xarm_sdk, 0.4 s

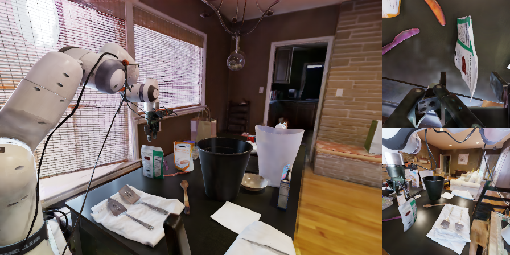R 620 308 247, 0 0 -100, -89 -46 0, 61. Camera 19 -610 556, 69 69 -21, 71 -71 1
arm.set_servo_cartesian([620.0, 308.0, 247.5, -180.0, -0.1, -62.8])
arm.set_gripper_position(579)

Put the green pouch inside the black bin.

arm.set_servo_cartesian([607.4, 294.1, 225.6, -180.3, -0.2, -59.3])
arm.set_gripper_position(574)
